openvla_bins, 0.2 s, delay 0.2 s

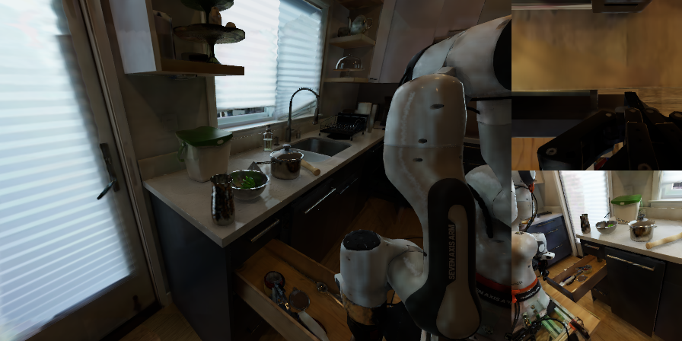R 270 471 501, 15 96 24, -67 27 -69, 0. Camera 443, 1 -93 -38

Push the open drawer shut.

128 132 129 128 128 128 0
